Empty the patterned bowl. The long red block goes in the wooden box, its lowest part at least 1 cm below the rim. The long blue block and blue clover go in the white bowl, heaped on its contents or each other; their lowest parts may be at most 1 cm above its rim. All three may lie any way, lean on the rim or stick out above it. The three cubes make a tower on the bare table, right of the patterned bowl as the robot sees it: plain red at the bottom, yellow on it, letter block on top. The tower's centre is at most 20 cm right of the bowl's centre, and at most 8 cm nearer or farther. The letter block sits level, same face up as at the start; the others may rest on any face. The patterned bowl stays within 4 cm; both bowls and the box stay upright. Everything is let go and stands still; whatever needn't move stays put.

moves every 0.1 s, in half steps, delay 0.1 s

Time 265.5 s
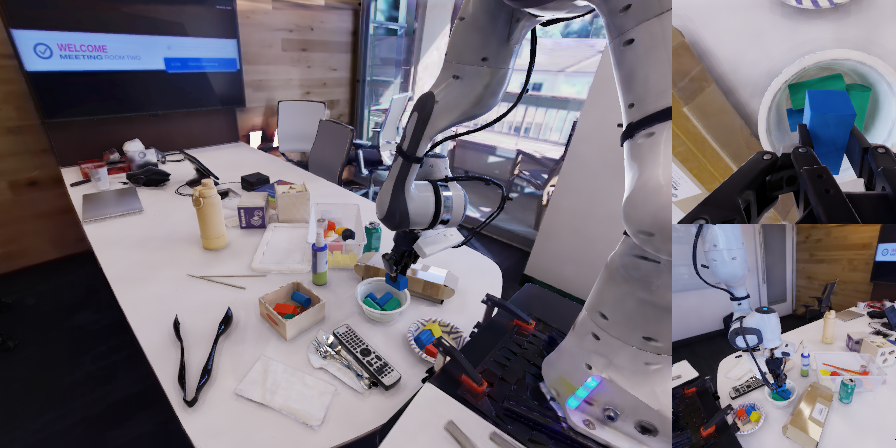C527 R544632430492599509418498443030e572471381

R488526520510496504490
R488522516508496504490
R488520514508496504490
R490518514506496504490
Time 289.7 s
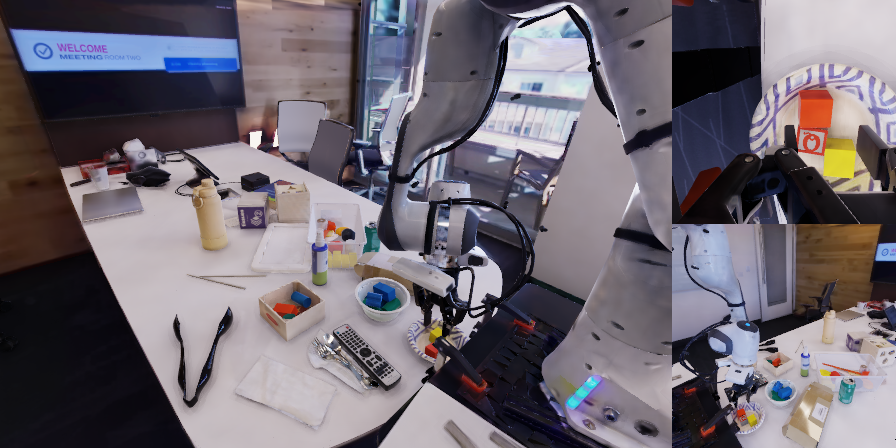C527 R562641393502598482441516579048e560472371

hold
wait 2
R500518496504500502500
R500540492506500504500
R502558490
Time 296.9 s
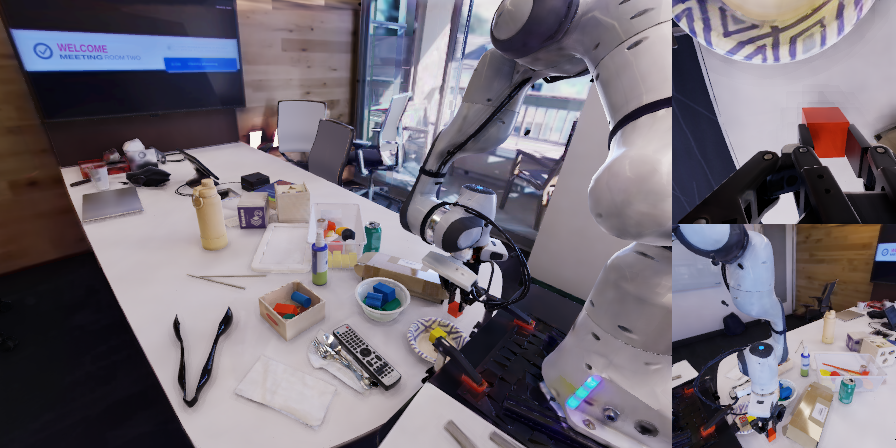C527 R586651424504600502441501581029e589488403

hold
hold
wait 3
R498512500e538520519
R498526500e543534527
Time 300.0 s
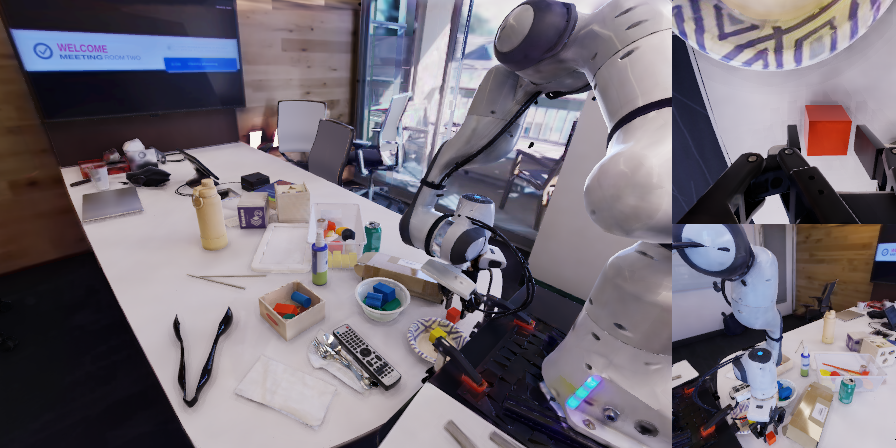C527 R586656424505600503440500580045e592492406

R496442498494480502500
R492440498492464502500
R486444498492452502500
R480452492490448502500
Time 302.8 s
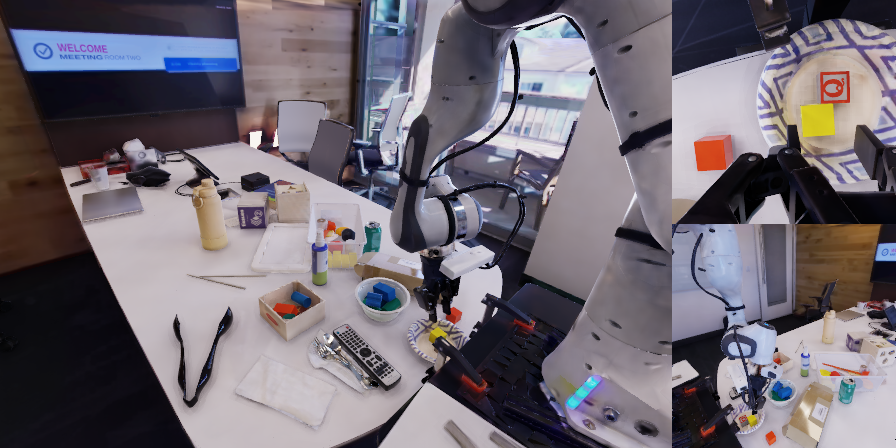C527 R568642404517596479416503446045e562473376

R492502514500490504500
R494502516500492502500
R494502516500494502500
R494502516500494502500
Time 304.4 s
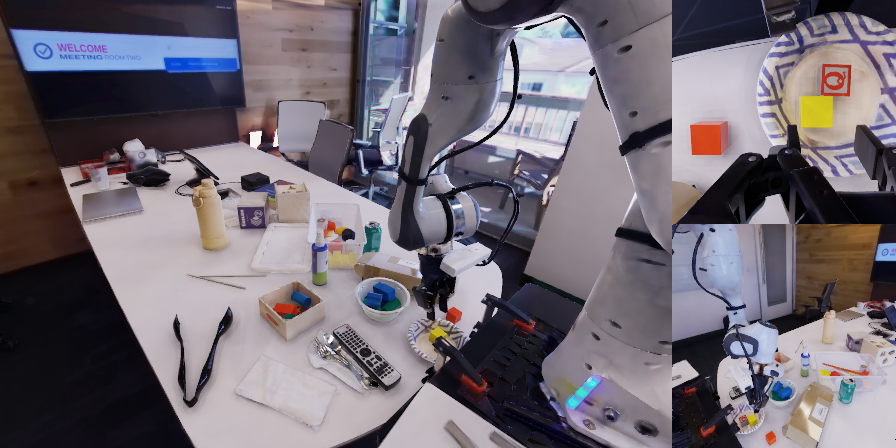C527 R567642406516597480419501441045e562473376

hold
hold
hold
hold
hold
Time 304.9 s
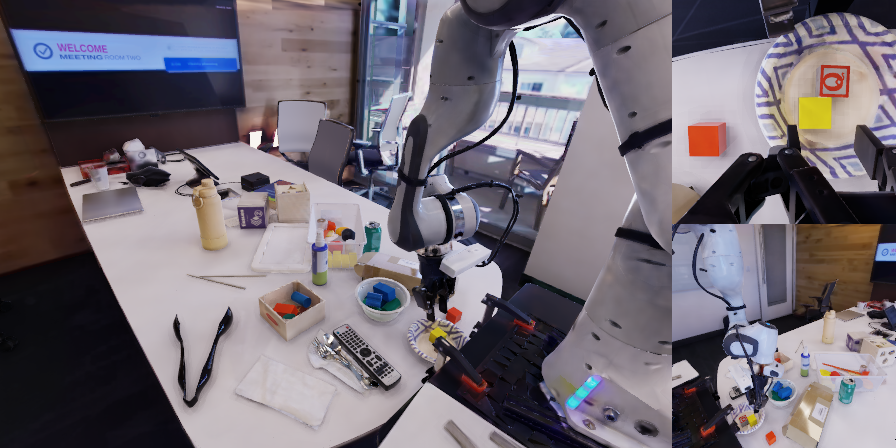C527 R567642406516597479419501441045e562474376

hold
hold
R502520500494500496500
R506540498486500494500
R510558494486500494500
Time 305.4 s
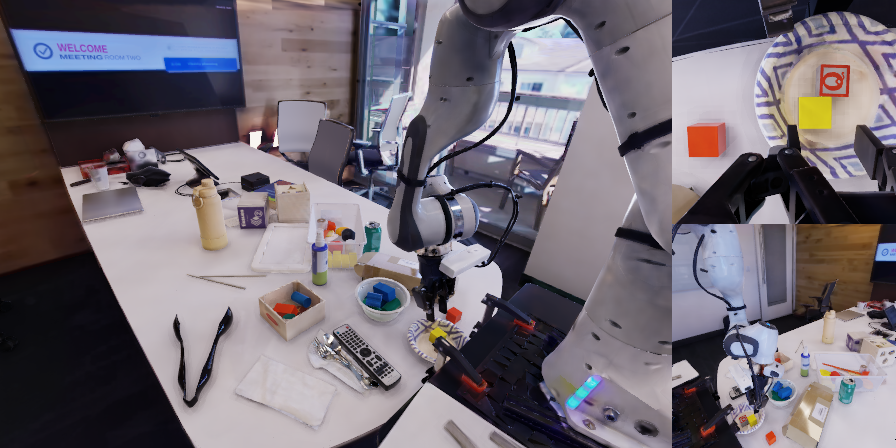C527 R567643405516596478419501441045e561475377

R512568492490500496500
R514562490494498498500
R512550490
R506534498
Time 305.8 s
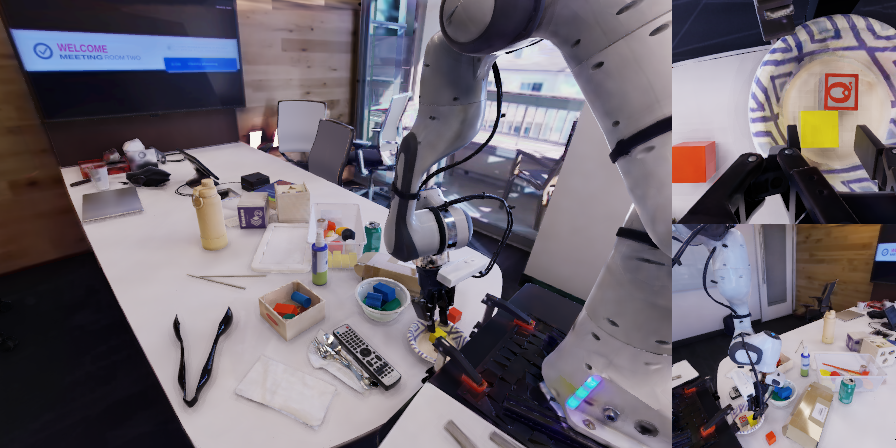C527 R568651403518594473419499442045e559482382

R502524504
R502514504
R502508504
R504504504
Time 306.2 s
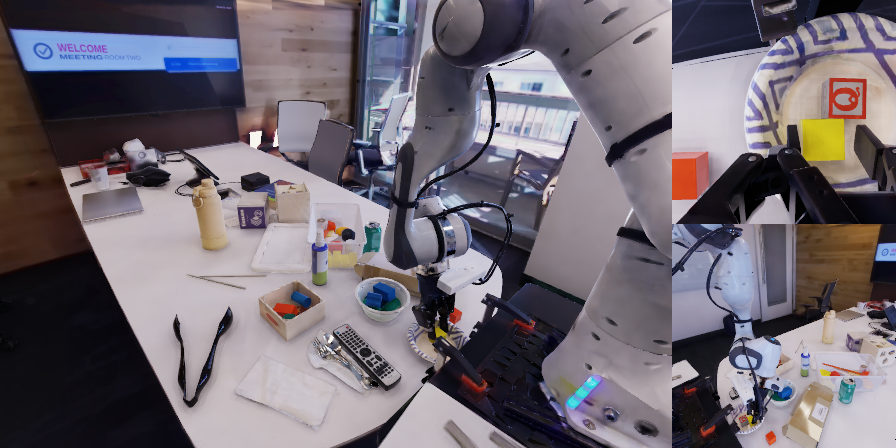C527 R569655402518594472419498442045e558485385

R504502506
R502502506
R502502506
R502500504
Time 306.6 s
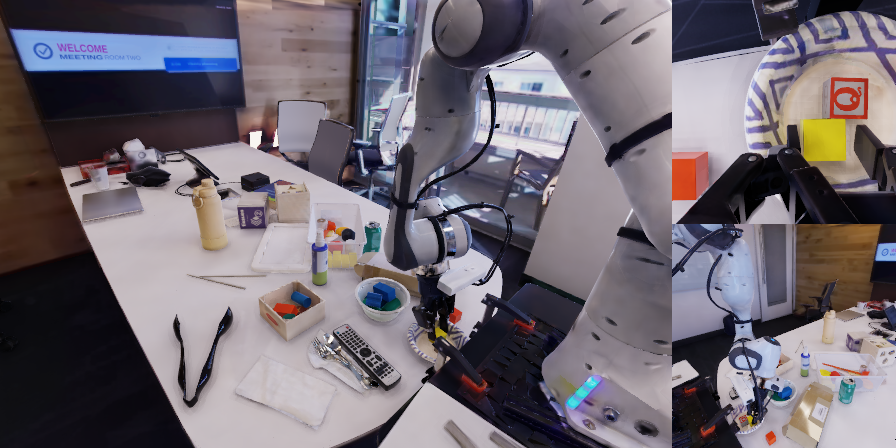C527 R569655402518594472419499441045e558486385

hold
R504500500500500498460
R504498498500500498460
R502498498500500498460
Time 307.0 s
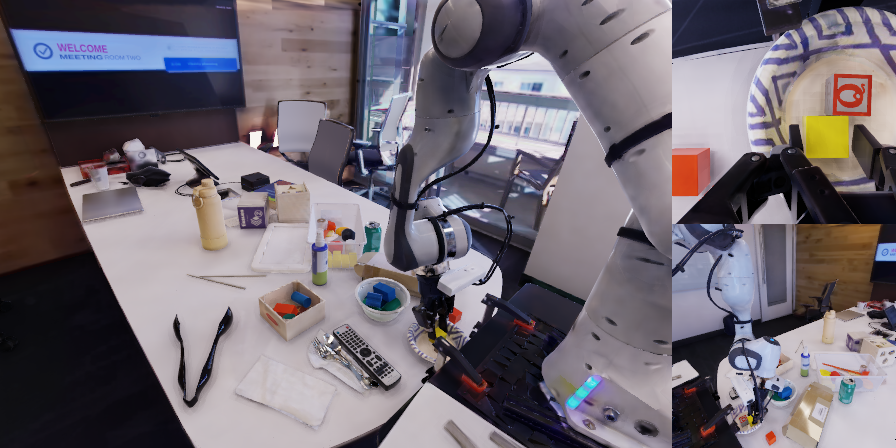C527 R569656403518595473419499441037e558486385

R502498498500500500467
R502498498500500500471
R502498498500500500471
R502498498500500500471
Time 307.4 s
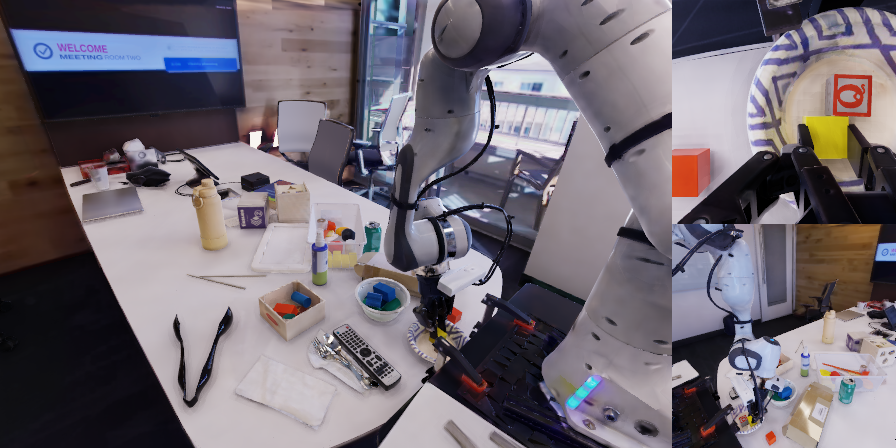C527 R569656403518595473419499441029e558485385

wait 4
R502472500
R502448500
R506408504
R504374506498500498490
R505380528
R509398548
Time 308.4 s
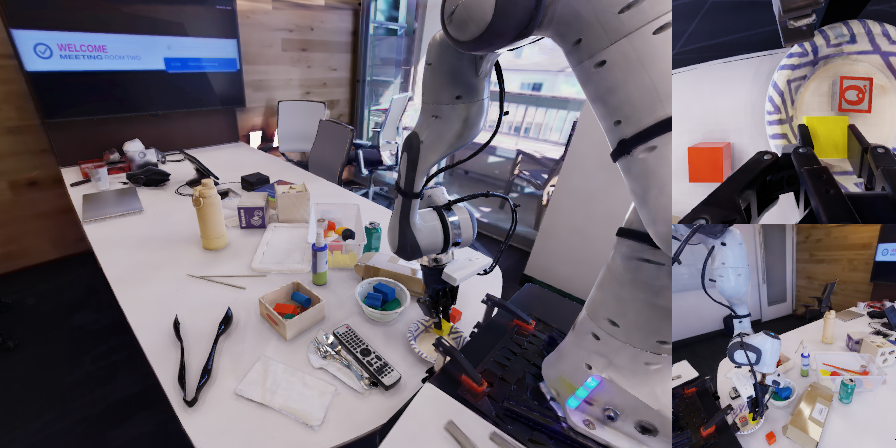C527 R571647405519595475419500441029e560479381

R509430544
R535462545494500496490
R553486543494500494490
R561498545494498494490
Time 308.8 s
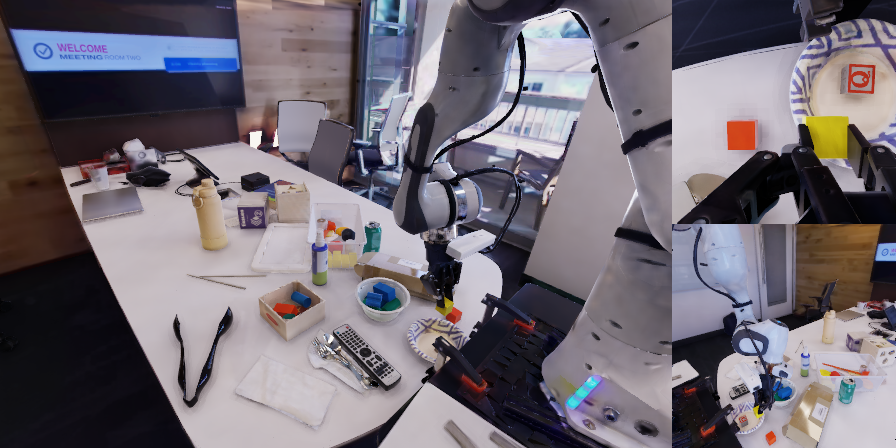C527 R573637412518595475419500441029e565472377

R549502539492498496490
R539512539492498496490
R529520537492496496490
R523524535494496496490
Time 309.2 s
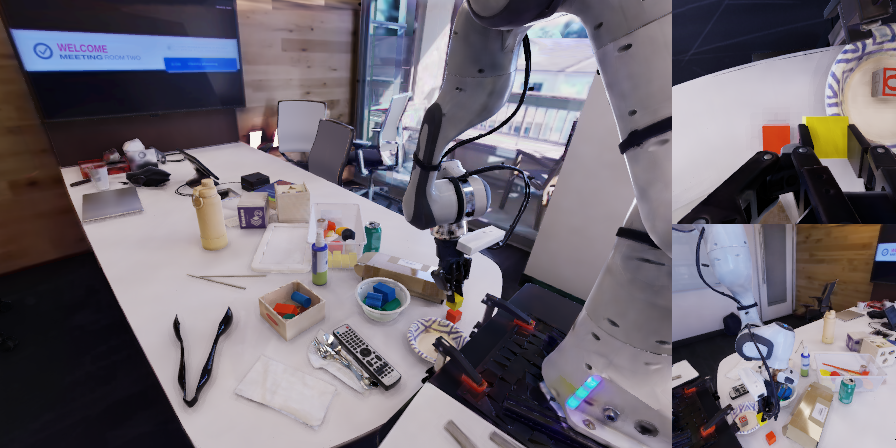C527 R581637417518595475418500442029e567473380

R521524530494496496490
R517522528494496496490
R511520526494496498490
R509518526494496498490
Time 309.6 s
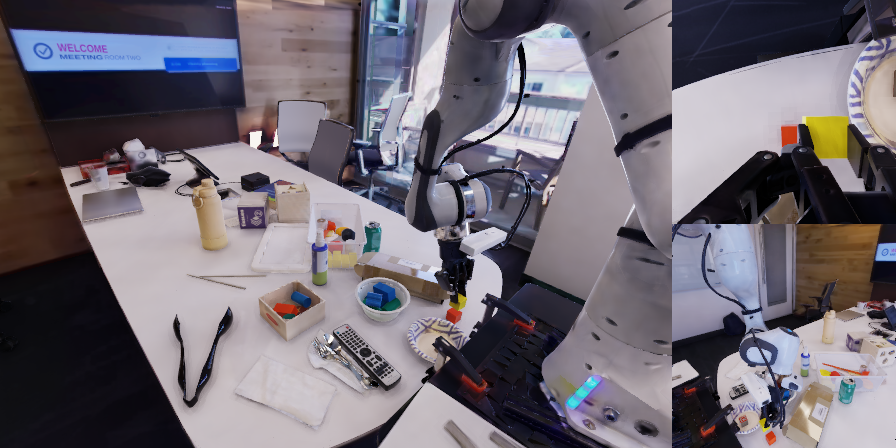C527 R584640419520595474419501442029e567476383

R507516524494496498490
R507516524494496498490
R506514522496496498490
R502510518
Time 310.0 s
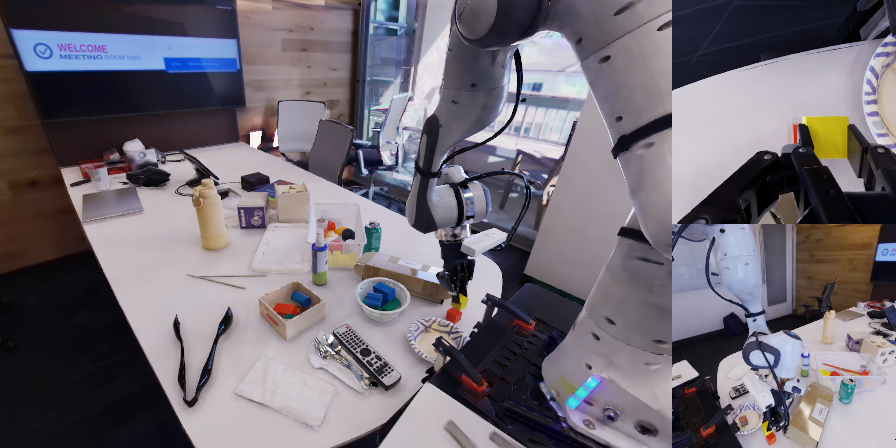C527 R586642421520594474419501441029e567478385

R498508514
R496506514
R496504512
R498504510
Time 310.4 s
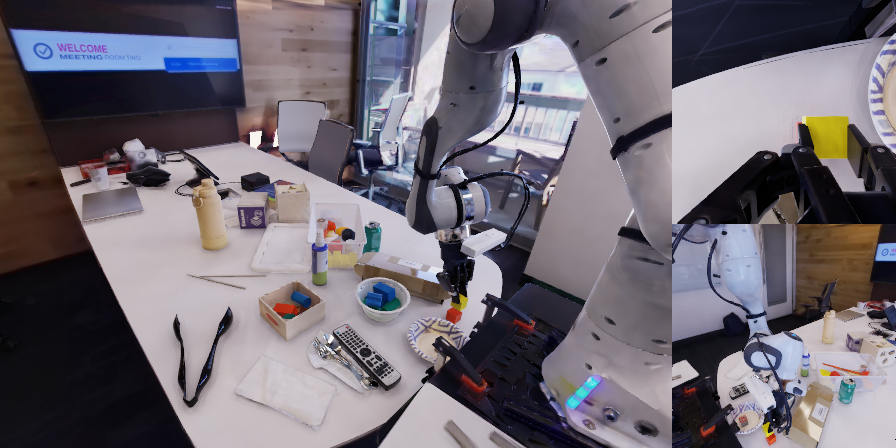C527 R587643422521594474420501441029e566479386

R500502506
hold
hold
hold
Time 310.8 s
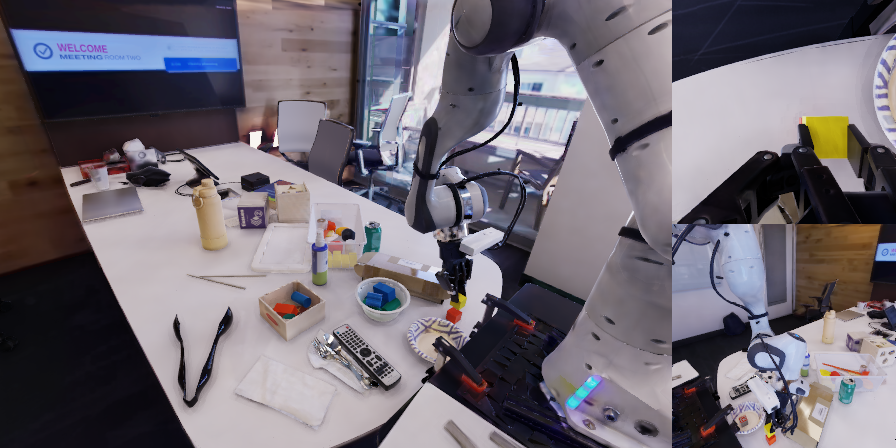C527 R587643424521594473420500440029e567480387

R498498496
hold
hold
hold
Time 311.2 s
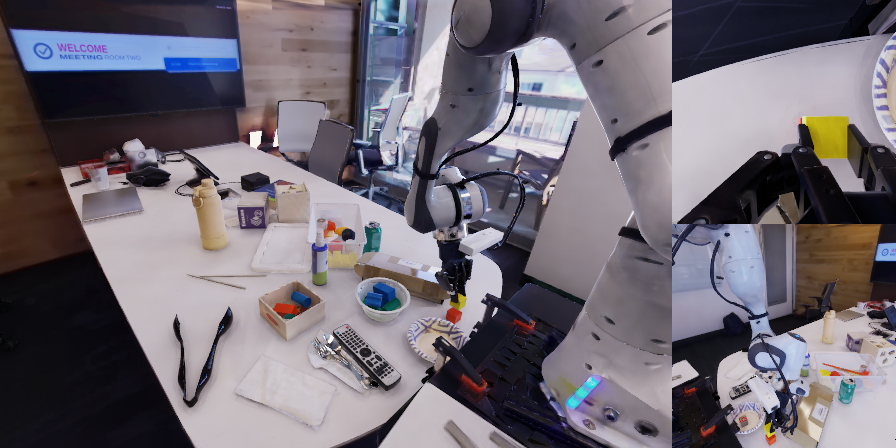C527 R586643424521594472420500440029e567480387

hold
R500514500
R498528500
R498534502
R500534506
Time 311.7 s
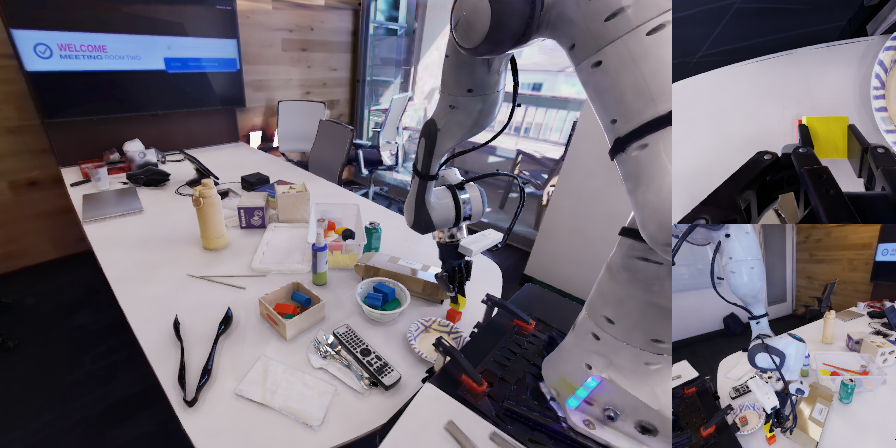C527 R586644423521594472420500440029e566480387

R502528510
R502522512
R500516512
R498512512
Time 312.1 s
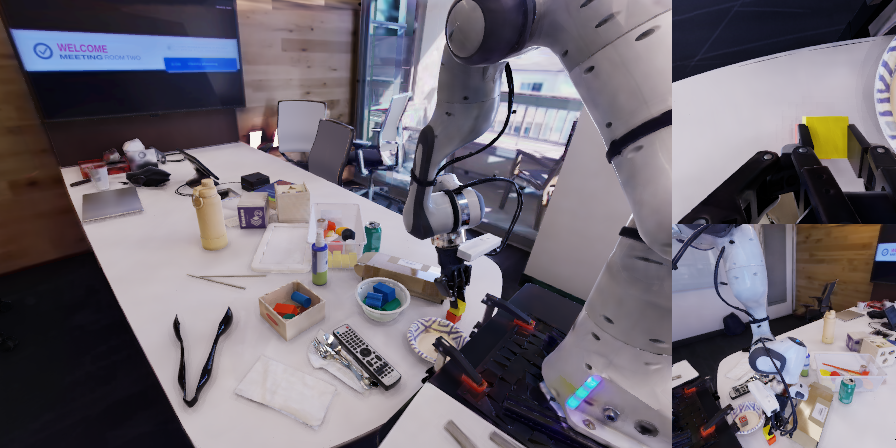C527 R586647422522593470420500440029e566483389

R498510512
R498508512
R500508510
R500506506
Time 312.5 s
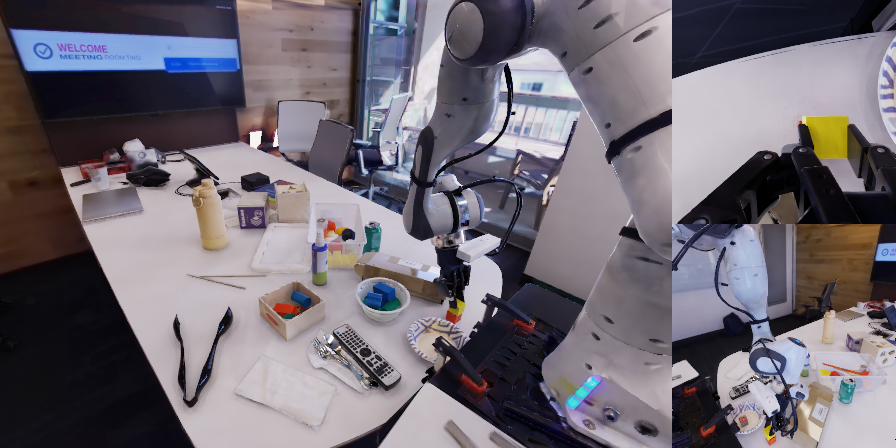C527 R586648423522593472420500440029e566483390

R500504502500500502516
R498502502500498502516
R498500500500498502516
R498498500500498502509
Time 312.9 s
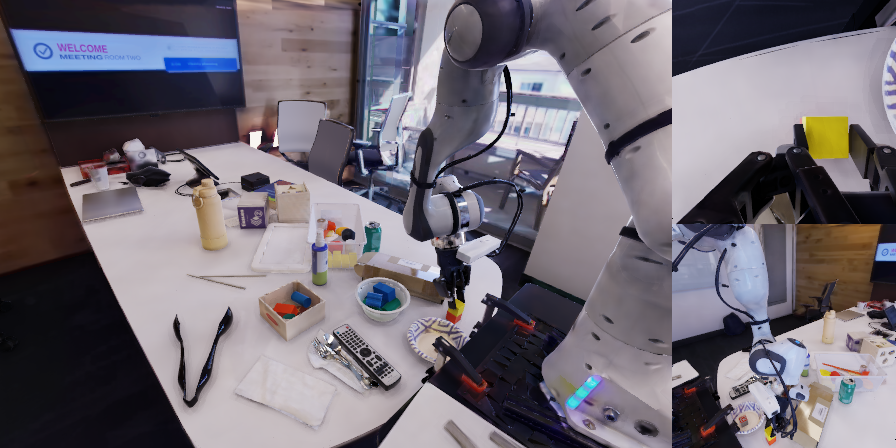C527 R586649424521594472420501440040e566484390

R500498500
hold
hold
hold
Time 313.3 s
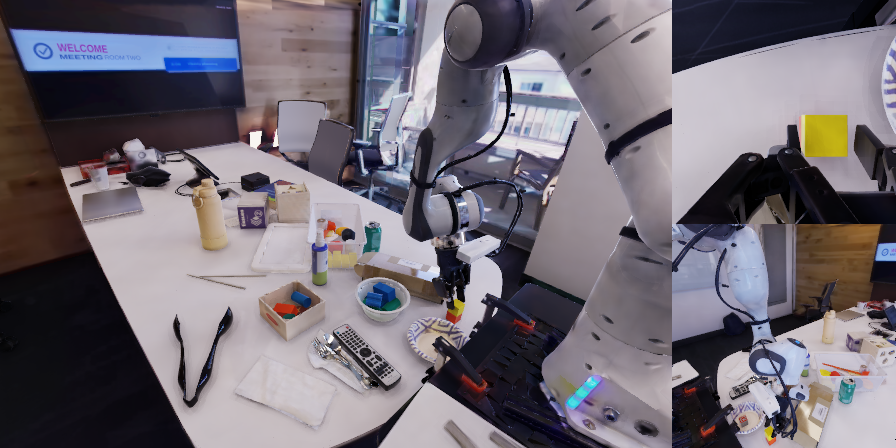C527 R586649424521594472420500440045e566484390

hold
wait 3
R500468498
R500436498498502498500
R483426476494504496500
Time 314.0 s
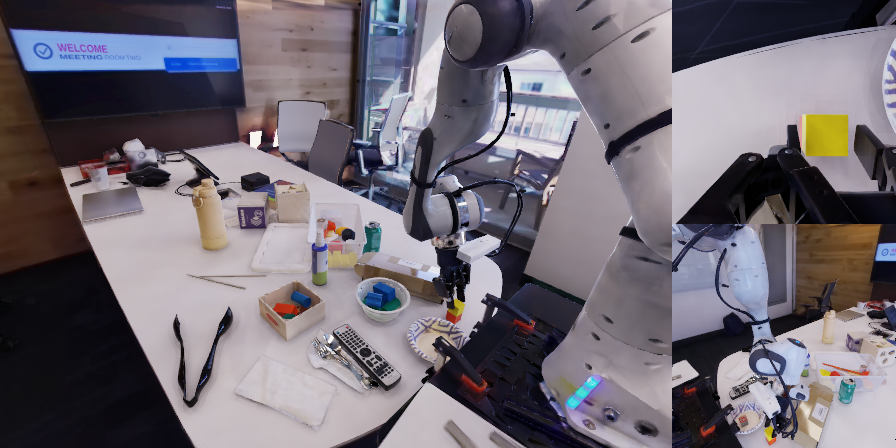C527 R586648425521594473420500440045e566483389

R465422447488504494500
R454432429486506492500
R448454415486506488500
R448472409486506486500
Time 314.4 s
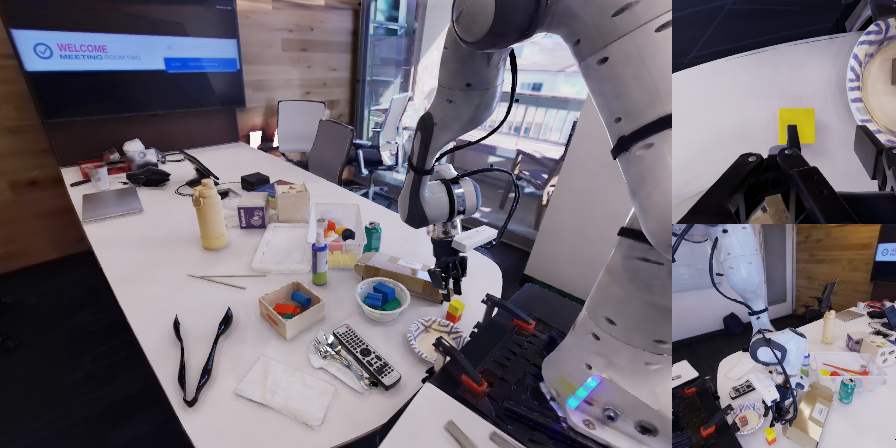C527 R580641421520593469419498441045e565478384

R452484409486506486500
R466490425490506488500
R471500435490506488500
R479506446490506490500
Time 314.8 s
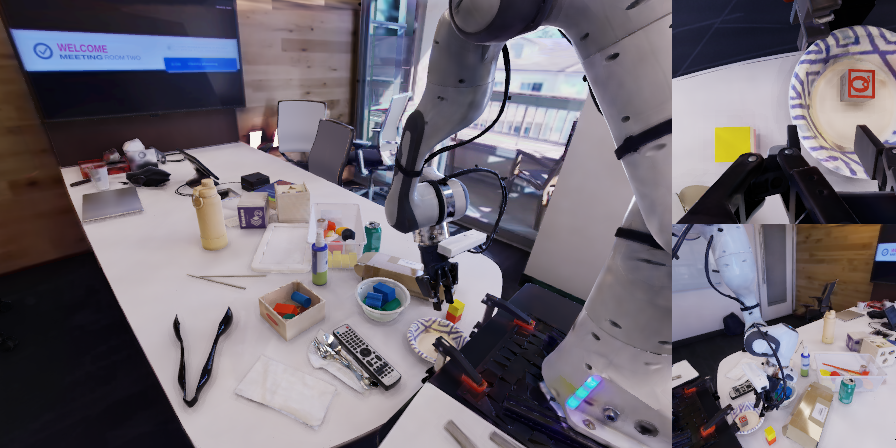C527 R572640411523591465418498442045e562477379

R483512452490506490500
R487516458492506490500
R489518464492506490500
R489516470494506490500
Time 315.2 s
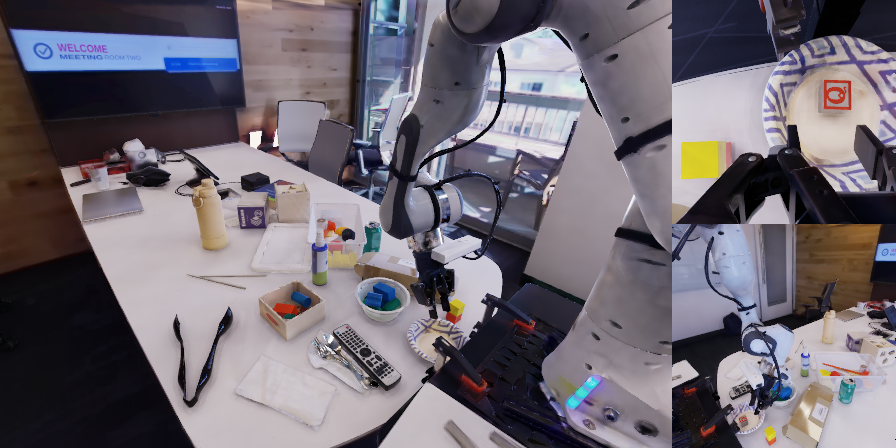C527 R569642405524589462418498443045e560477379

R489514476494506490500
R488512478494506492500
R488512480494506492500
R488512480494506492500
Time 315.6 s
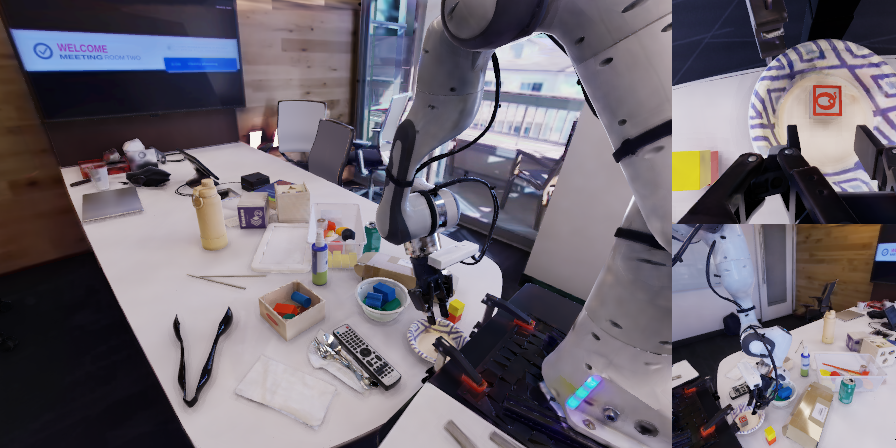C527 R567644403525588461417498444045e558479379

R490510482496506492500
R494506484496504492500
R496502488496504492500
R498500490496504492500
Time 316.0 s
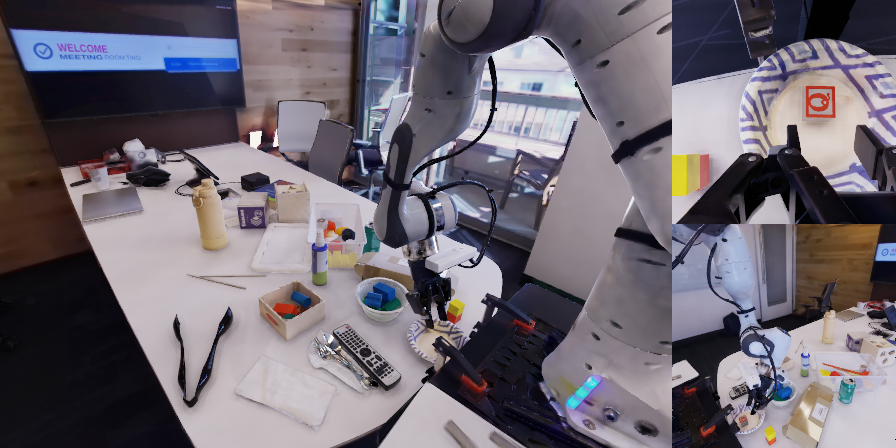C527 R566645402525588460417498444045e557480379

R498500490496504492500
R500500490496504492500
R500500492498504494500
R502500496
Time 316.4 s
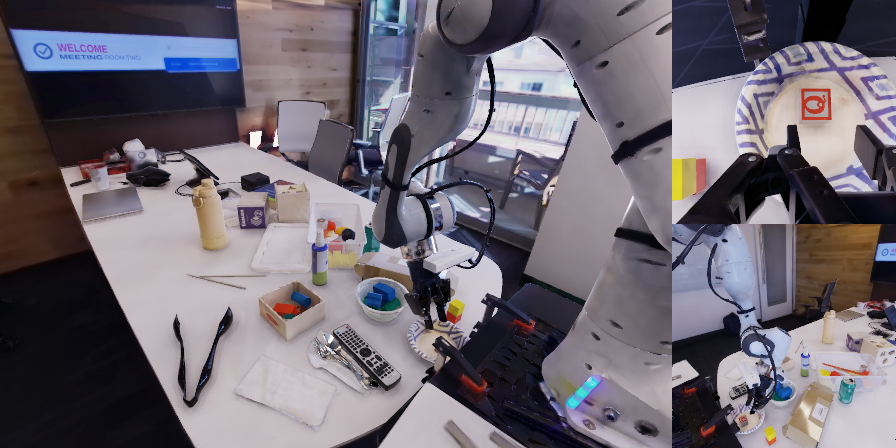C527 R565645401526587458416499446045e557481379

R504500500
R506498502
R506498504
R504498502
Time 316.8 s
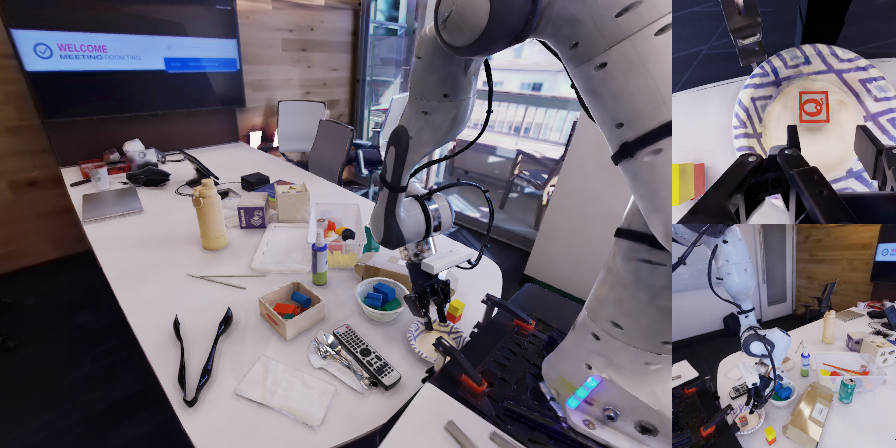C527 R565645400527587458416500446045e556481379

hold
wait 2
R506520490
R512542480
R517560472
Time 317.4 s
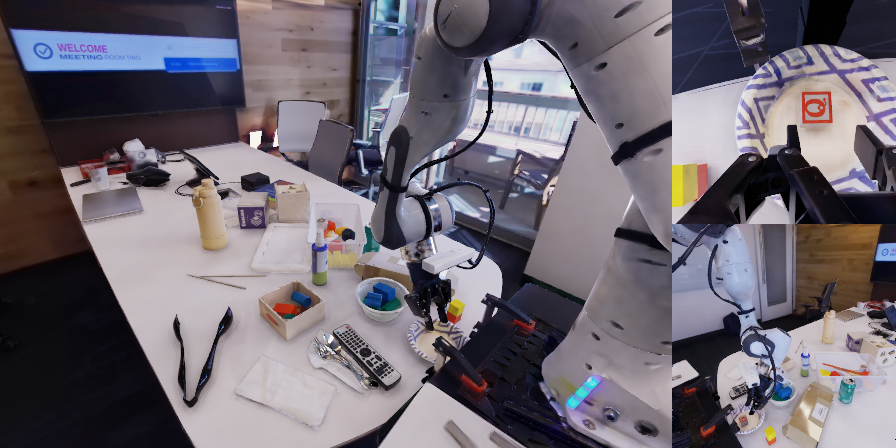C527 R566646400527586458415500447045e556482379

R517572470
R512564478
R508552486
R500534494502500506500
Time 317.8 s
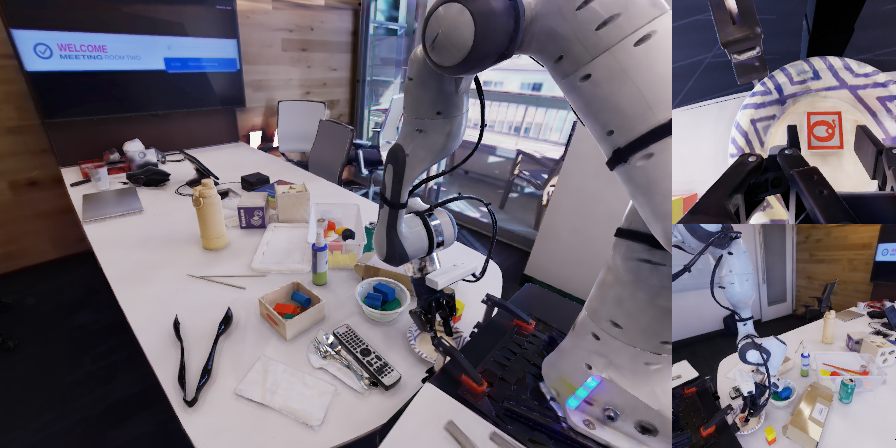C527 R570653395530585457416502446045e553487382

R496524500502500508500
R492516504504500508500
R490512504504500508500
R492510504504500508500
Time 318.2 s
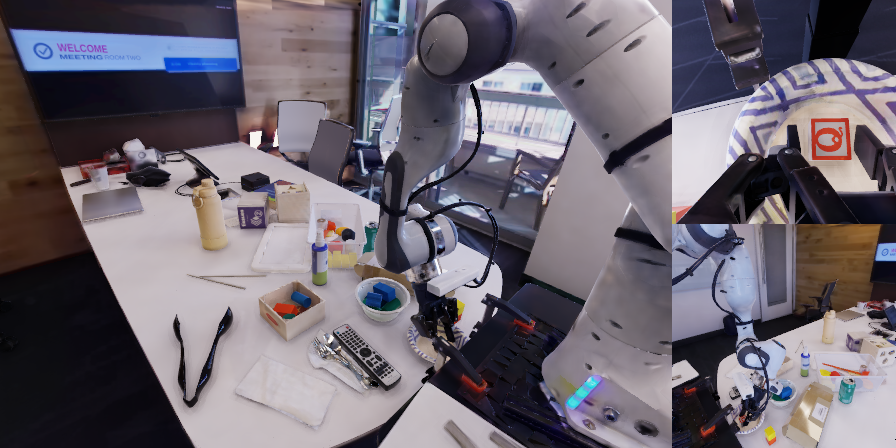C527 R571656394530585457416503446045e552489383

R492510504504500508500
R492510504504500508500
R496508500502500506500
R500506498500500504460
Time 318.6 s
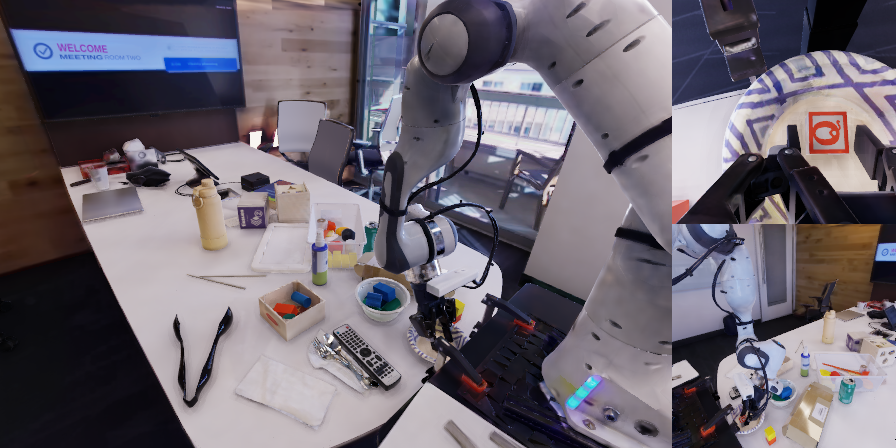C527 R569656395528586458416501446045e553490383

R502502498500500502460
R502500498500500502460
R500498498500500500467
R500498498500500500473
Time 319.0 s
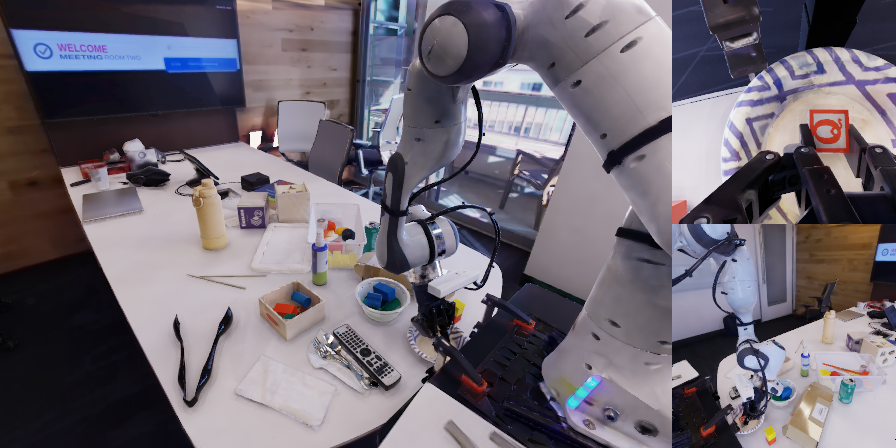C527 R569657395527587458416500446027e553490384

R500498498500500500473
R500498498500500500473
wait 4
R500470498
R500442498
R498404512500496500490
R495372528
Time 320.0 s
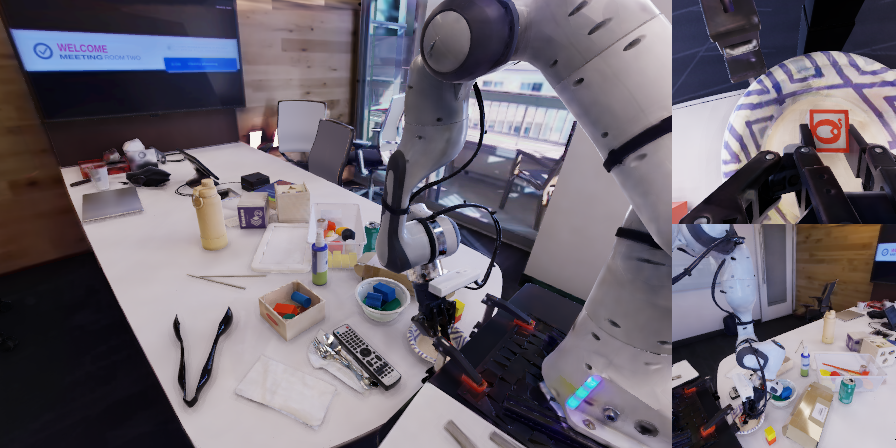C527 R569655395526587458416500446027e554488383

R509378548498492498490
R523396563496494498490
R537424565496494496490
R555454567496494494490
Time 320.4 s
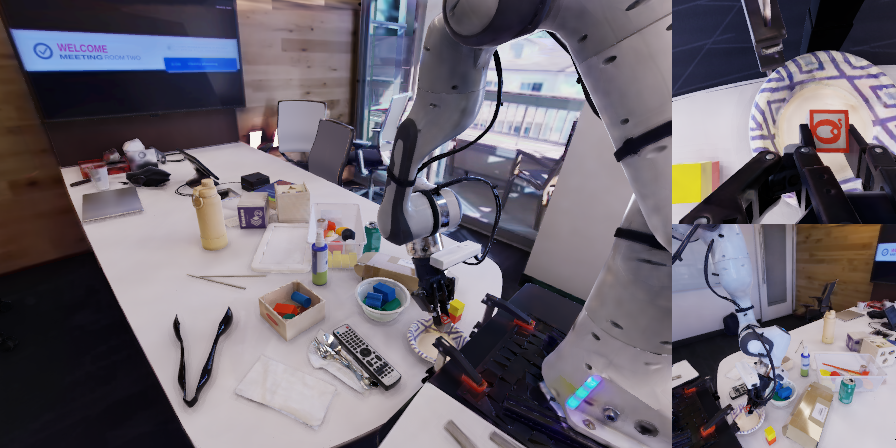C527 R569641402526588460417499444027e559478378

R560474571494494494490
R560486573494492494490
R547490563494494494490
R543494559494494492490
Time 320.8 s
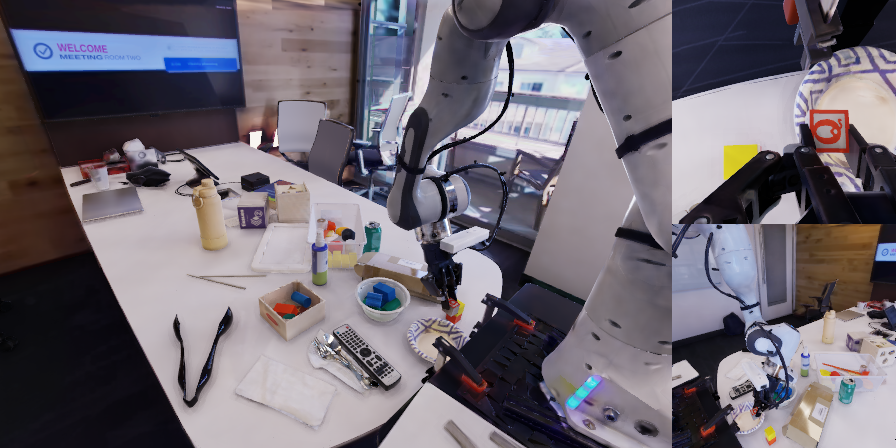C527 R576637411526588461418499443027e563476380

R539496553494494492490
R537498549494494492490
R535498545494494492490
R533496541494494492490
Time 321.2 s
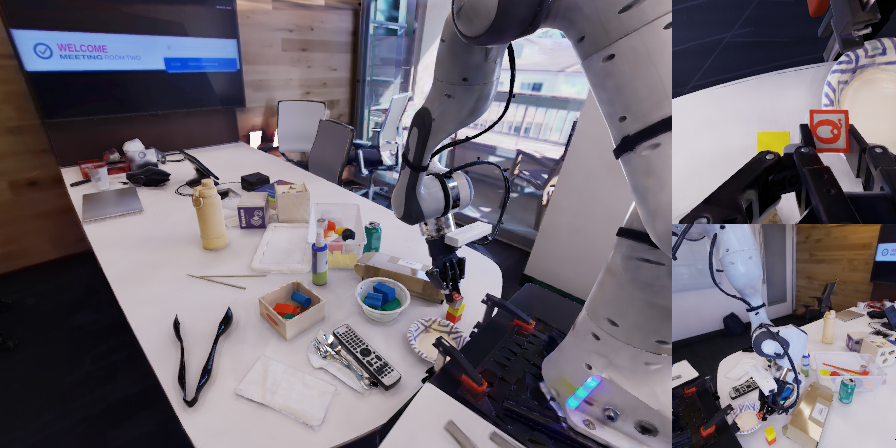C527 R580637417526588461418499442027e564477382

R529496537494494492490
R527494535494494492490
R525494533494494492490
R525494531494494492490
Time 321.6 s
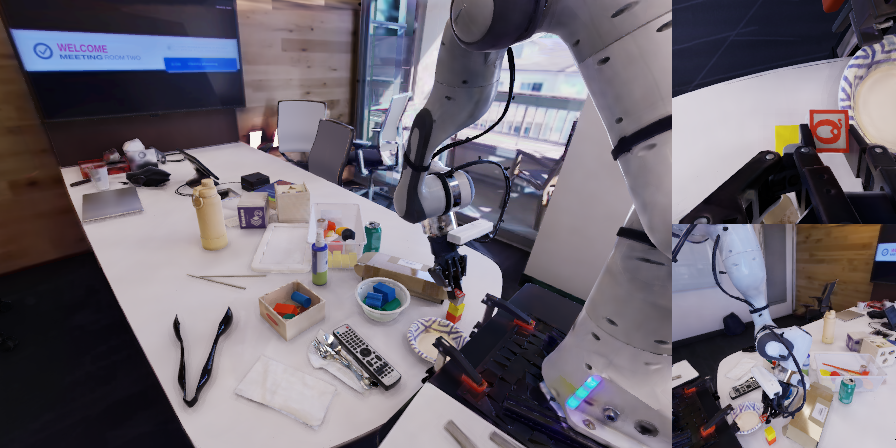C527 R582638420527588461419499441027e565478384

R525494531494496492490
R523494527494496492490
R522494522494496492490
R518492518494496492490
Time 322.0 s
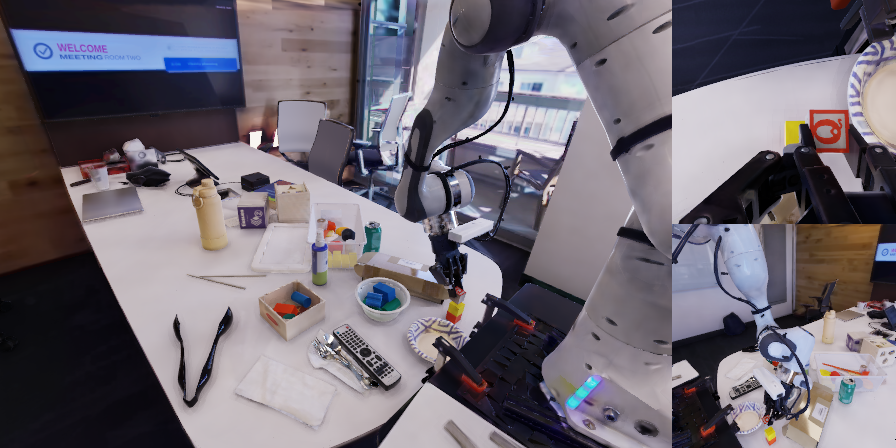C527 R584638422527588462419499441027e565479385

R516492516494496492490
R516492514494496492490
R514494514494498494490
R510496508496500494490
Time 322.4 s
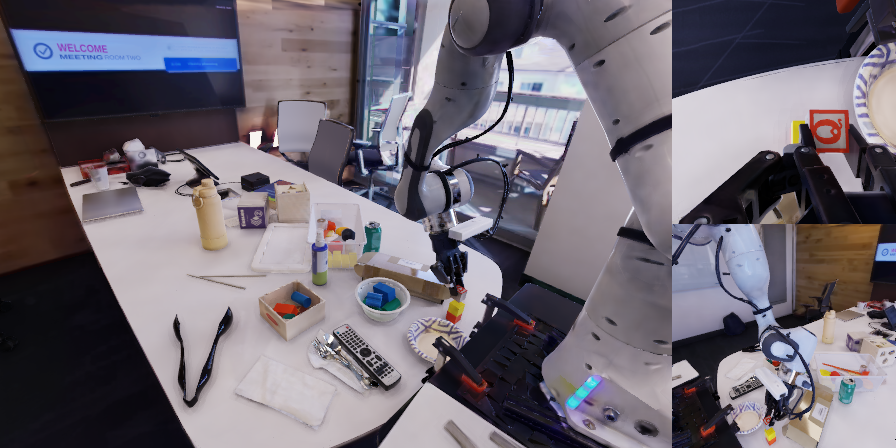C527 R585637423529587460420499440027e565480386

R504500504
hold
hold
hold
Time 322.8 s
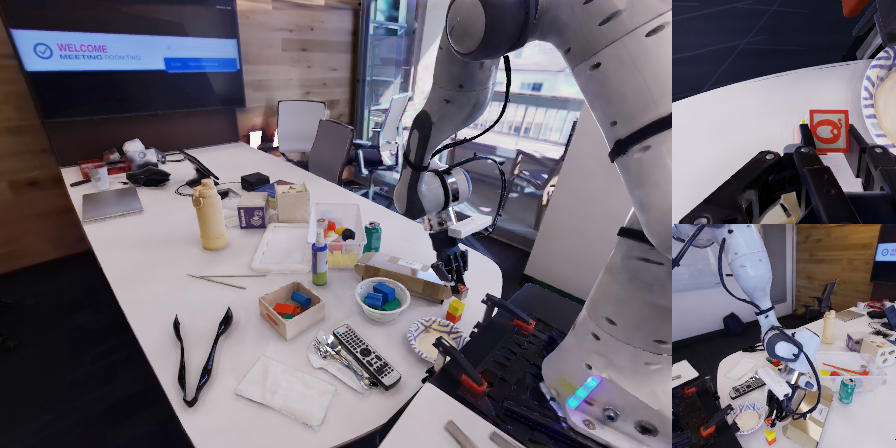C527 R586637425531586459420500439027e565481386

R496498496
R496498498
R496498498
R496498498
